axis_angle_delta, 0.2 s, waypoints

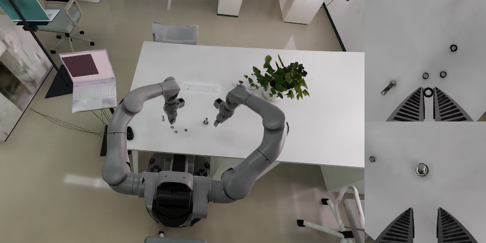R 534 -244 129, 11 9 -99, 65 -76 1, 43. L 534 79 96, -1 0 -100, -79 -62 0, 17. Camera -170 -23 1293, 51 2 -86, 8 -100 3

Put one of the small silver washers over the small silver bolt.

right position: 0.0 -0.1 0.0; rotation: 0.04 0.92 0.38 0.1
left position: 5.7 5.7 0.2; rotation: -0.24 -0.45 -0.86 1.3; gripper: 1.3
